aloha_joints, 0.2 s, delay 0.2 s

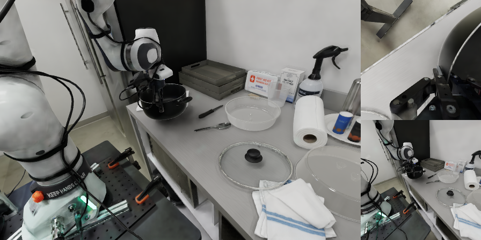R joints -6 10 22 -145 -12 154 71, 438 144 134, -1 1 -100, 69 72 0, 4. Camera 35 -474 540, 53 65 -55, 72 -69 -12
[-0.101, 0.176, 0.385, -2.526, -0.202, 2.685, 1.232, 0.04]

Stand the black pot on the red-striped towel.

[-0.118, 0.160, 0.398, -2.535, -0.204, 2.683, 1.231, 0.00]
